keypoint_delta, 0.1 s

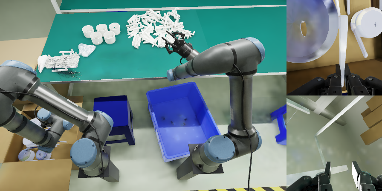R 122 665 803, -79 -32 52, -56 74 -38, 36. L -574 1204 454, -1 100 10, 7 -10 99, 7. Camera 1005, -1 86 52, 100 1 0

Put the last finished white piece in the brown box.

R500500500503497502497503498 L504544443500503477504499491
